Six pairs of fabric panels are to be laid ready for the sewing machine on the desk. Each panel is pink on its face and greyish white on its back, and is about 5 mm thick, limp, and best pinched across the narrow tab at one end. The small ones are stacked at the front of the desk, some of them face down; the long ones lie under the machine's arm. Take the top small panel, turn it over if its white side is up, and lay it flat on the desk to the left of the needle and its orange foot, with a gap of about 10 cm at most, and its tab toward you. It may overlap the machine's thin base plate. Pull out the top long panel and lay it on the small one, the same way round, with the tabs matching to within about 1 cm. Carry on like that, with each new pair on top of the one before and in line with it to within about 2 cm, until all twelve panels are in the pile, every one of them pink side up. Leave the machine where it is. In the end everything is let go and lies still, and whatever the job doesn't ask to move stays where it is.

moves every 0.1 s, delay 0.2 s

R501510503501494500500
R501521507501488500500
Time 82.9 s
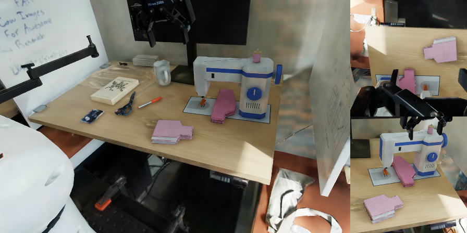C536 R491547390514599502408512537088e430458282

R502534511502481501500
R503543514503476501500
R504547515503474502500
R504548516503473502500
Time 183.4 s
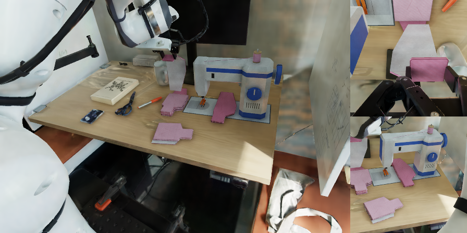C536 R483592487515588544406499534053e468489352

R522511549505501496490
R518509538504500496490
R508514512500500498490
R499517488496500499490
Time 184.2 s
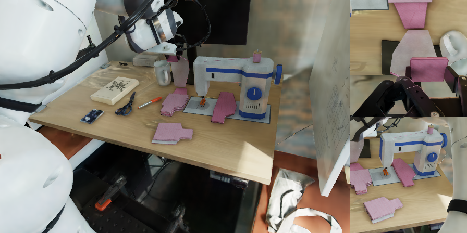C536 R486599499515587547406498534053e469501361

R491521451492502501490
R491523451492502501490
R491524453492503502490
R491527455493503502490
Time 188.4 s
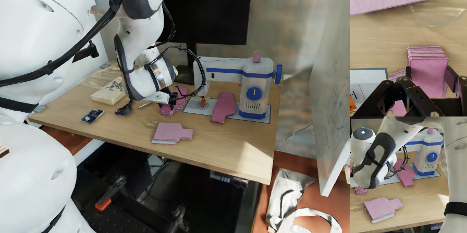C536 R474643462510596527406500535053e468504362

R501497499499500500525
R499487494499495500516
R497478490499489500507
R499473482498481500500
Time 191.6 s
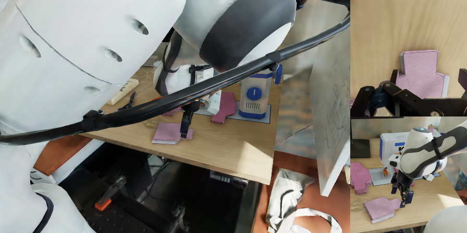C536 R494642416480598503478499402088e507505323

R507508510502497502500
R508509510502497501500
R508509511502497501500
R507506511502497501500
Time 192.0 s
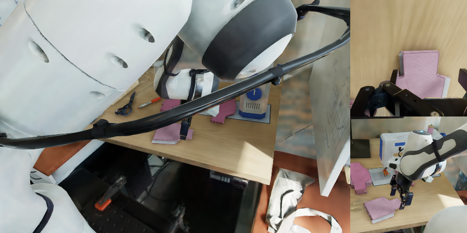C536 R493645416479598503480498402088e508507323

R508503512502498501500
R509501512
R509500512
R509500512
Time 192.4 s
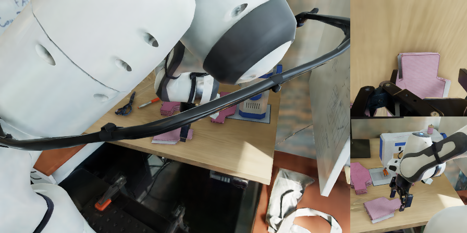C536 R492646416478598502481498402088e508508323

R509500512
R507500510
R504500506
R501500503
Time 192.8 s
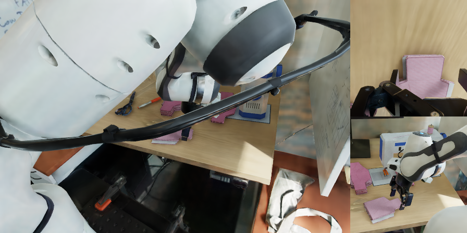C536 R494646418479598504482500402088e509509324

hold
R498498500
R498497500
R498497500
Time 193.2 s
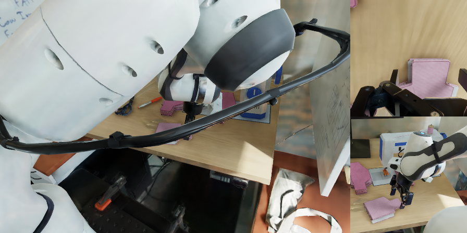C536 R495647419478597504482500402088e509511324

R498497499
R499498499
R500499498
R500499498
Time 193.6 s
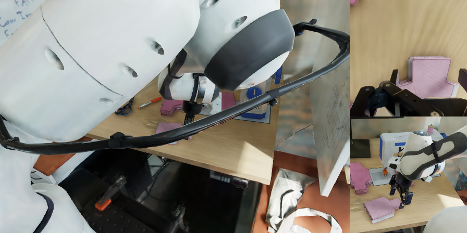C536 R495647419478597504482500402088e509511324

R501499498
R501499498500500499494
R501499498500500499494
R501499498500500499487
R501499498500500499492
R501499498500500499488
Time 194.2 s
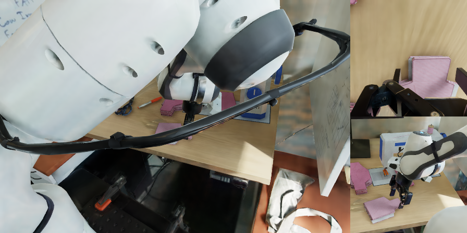C536 R495647419477597504482500402081e509511324

R501499498500500499494
R501499498500500500462
R501500498500500500467
R501500498500500500470
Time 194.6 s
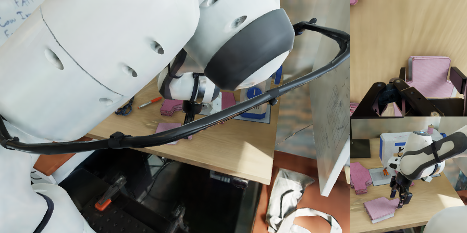C536 R495646419478597504482500402066e509511324

R501500498500500500480
R500500499500500500483
R500500500500500500483
R500500500500500500483
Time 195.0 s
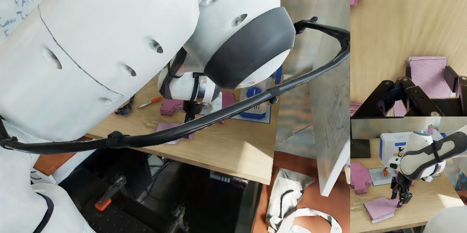C536 R495646419478597504482500402053e509510324

R501500501
R500494501
R499488501
R494472502
R488457502
R481442502
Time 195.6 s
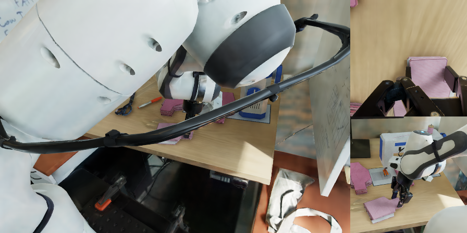C536 R495644419478597504482500402053e508508323

R476432501
R472428500
R471428499
R475436497
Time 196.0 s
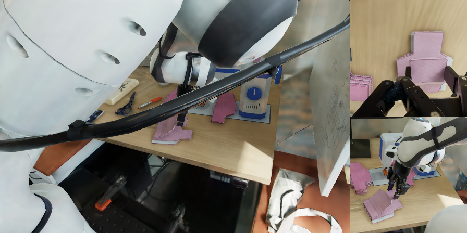C536 R488627422476597505482501402053e504498320

R479444497
R489464496
R496480496
R501491497
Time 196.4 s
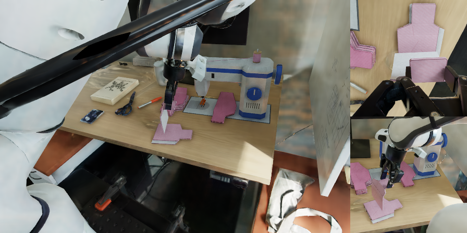C536 R481611422477597504484501401053e499488317

R502495499
R502495501
R501494503
R501494504
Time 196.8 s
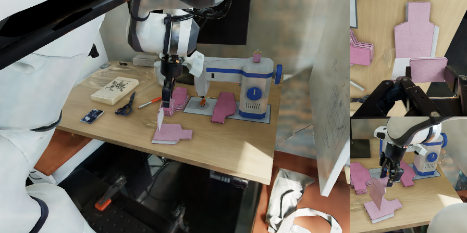C536 R480609421478598503484500401053e496485316

R500495503
R500497503
R501498502
R501499502
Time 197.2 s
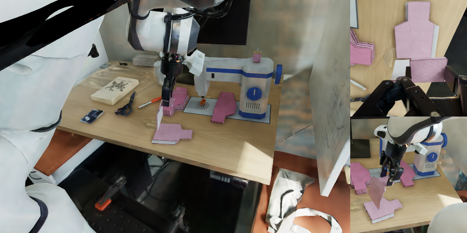C536 R480607421478597504482500402053e496485315

R501500502
hold
hold
hold
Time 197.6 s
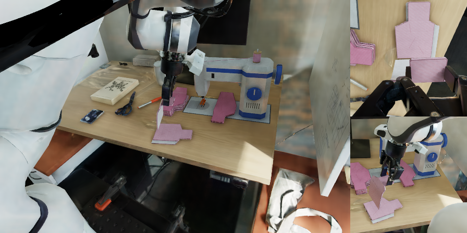C536 R481607421478597504482500402053e496485315

hold
R499501505500505500490
R498501509500511500490
R497501514501518500490
R498502518502522500490
R499502520502525500490
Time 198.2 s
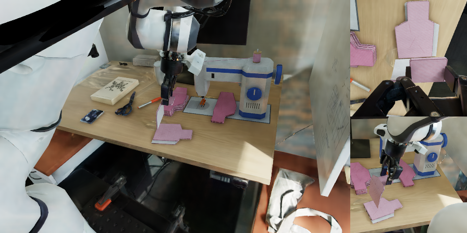C536 R480606422477597504473498404053e496485316

R501502520502526499490
R502502520502527498490
R502501520502527497490
R502500519501527497490
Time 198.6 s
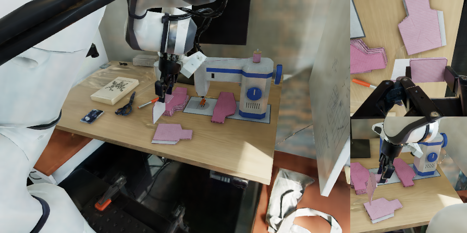C536 R478607427477597510453497412053e495485318

R503500518501527497490
R503499518502528497490
R504499518502528497490
R503499518502528497490
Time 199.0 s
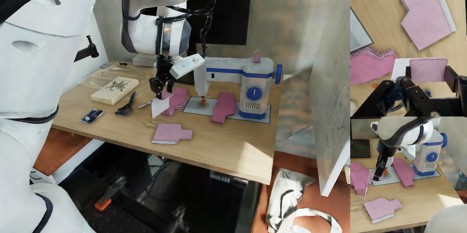C536 R476607434481597516428497431053e490483323

R503499517502527497490
R503499517502527497490
R503499518502527497490
R505499522502527498490
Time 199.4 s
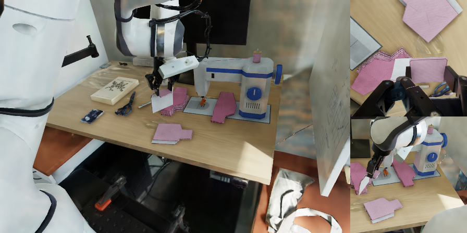C536 R476607439486597521412497453053e485481328

R505500526503527498490
R508502534504527498490
R509504540505527499490
R511506545505525499490
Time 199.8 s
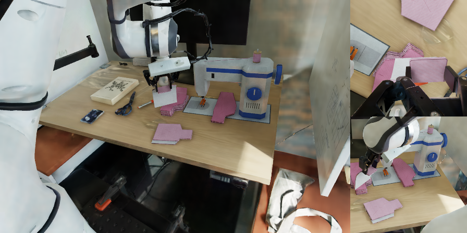C536 R476607447493597524402498479053e479480335

R512508549506523499490
R511511545506519499490
R512516546506517499490
R512519547505516499490
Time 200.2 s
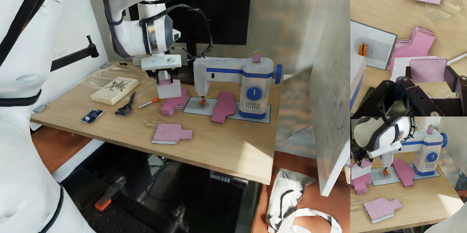C536 R478606459501596529400499505053e473482342

R514520549505516498490
R514520552505516498490
R514521553505516497490
R514521548504515497490
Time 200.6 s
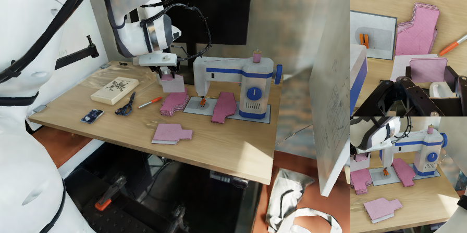C536 R480607473507594533403499522053e470488351

R507526520501510498490
R500532493498505499490
R497534474496502499490
R496538465494500499490
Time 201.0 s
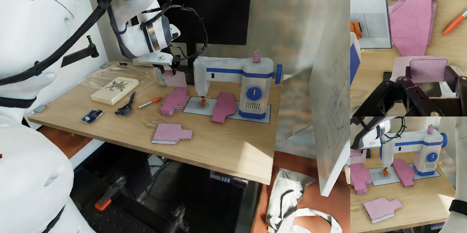C536 R480609482510593535406498534053e467494357

R494542462494500500490
R492544461494499501490
R494535470496499500490
R494536473497499500490
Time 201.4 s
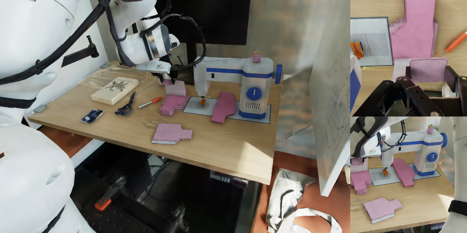C536 R478619474510596528407499536053e466495358

R495538476497499500490
R495539477497499500490
R495538480497498501490
R497531484
